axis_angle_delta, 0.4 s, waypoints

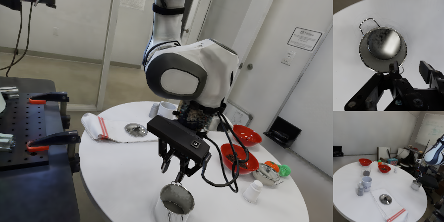R 430 -226 111, -1 0 -100, -42 91 1, 41. Camera 123 -516 476, 56 72 -42, 83 -48 28

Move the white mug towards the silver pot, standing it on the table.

position: 9.2 14.1 3.6; rotation: -0.36 -0.03 -0.93 0.8; gripper: 4.0
